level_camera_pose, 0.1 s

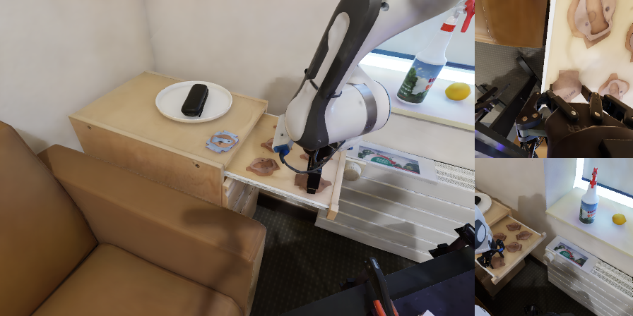R 228 519 479, 12 99 -2, 28 -1 96, 73. Camera 492, 3 68 73, 100 -5 0
R557630370512599498528499596073

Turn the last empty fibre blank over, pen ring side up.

R556629370528595491538498592057
